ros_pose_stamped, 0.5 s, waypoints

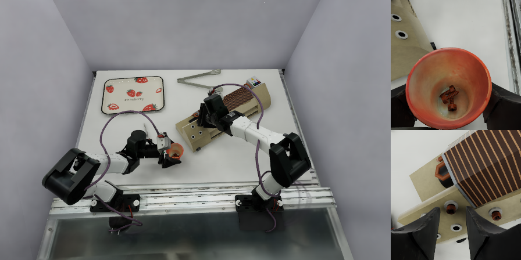R 340 -61 124, 63 32 -71, 10 -94 -33, 33. L 194 45 87, 14 -96 -23, -99 -15 1, 66. Camera -189 -6 958, 50 -3 -86, -1 -100 3
right_pose: {position: {x: 0.3401, y: -0.0608, z: 0.1239}, orientation: {x: -0.925, y: 0.007, z: -0.338, w: 0.173}}
right_gripper: {position: 0.0333}
left_pose: {position: {x: 0.1940, y: 0.0453, z: 0.0872}, orientation: {x: 0.597, y: -0.508, z: 0.468, w: 0.409}}
left_gripper: {position: 0.0656}

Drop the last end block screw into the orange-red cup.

right_pose: {position: {x: 0.3415, y: -0.0587, z: 0.1241}, orientation: {x: -0.924, y: 0.007, z: -0.342, w: 0.173}}
right_gripper: {position: 0.0200}
left_gripper: {position: 0.0400}
